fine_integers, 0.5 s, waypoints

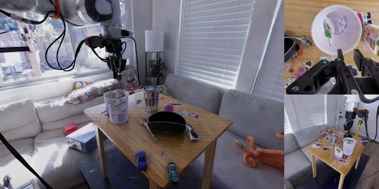R 513 95 215, 3 -2 -100, 3 100 -2, 26. Camera 133 -456 400, 64 66 -39, 71 -71 -2
51304,9550,21472,438,31152,-308,2562

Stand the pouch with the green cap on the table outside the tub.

49566,5609,19320,269,31329,-88,2631
